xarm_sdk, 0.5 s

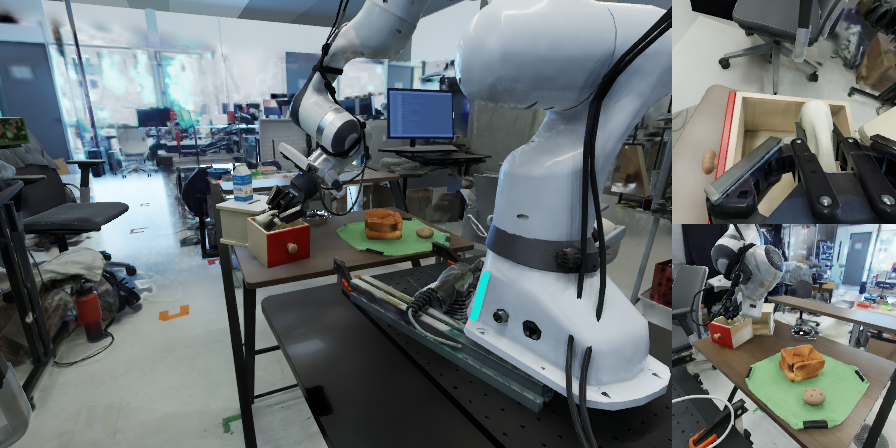R 544 258 89, -2 76 -64, 93 25 27, 26. Camera -311 396 350, 89 -34 -30, -35 -94 0
arm.set_servo_cartesian([544.1, 257.5, 89.3, 156.9, -45.5, 122.2])
arm.set_gripper_position(253)

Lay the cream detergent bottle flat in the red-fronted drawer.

arm.set_servo_cartesian([538.1, 253.6, 76.1, 160.0, -38.3, 117.2])
arm.set_gripper_position(0)
